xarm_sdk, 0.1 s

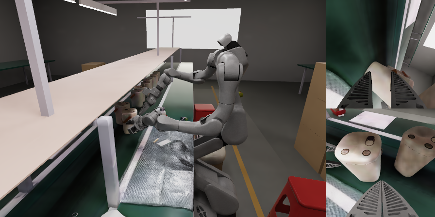R 566 -194 91, 56 28 -78, 45 -90 0, 0. L 590 9 70, 61 -61 -50, 59 -6 80, 54. Camera 189 1217 665, 13 -93 -34, -99 -14 0
right.set_servo_cartesian([566.2, -193.5, 91.0, 180.0, -38.3, 26.5])
right.set_gripper_position(0)
left.set_servo_cartesian([589.5, 9.3, 70.0, 121.9, 18.9, 56.3])
left.set_gripper_position(380)

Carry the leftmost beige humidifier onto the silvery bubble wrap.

right.set_servo_cartesian([569.1, -193.6, 91.0, 180.1, -37.8, 26.9])
left.set_servo_cartesian([592.9, 7.0, 68.8, 121.9, 19.9, 56.9])
left.set_gripper_position(383)
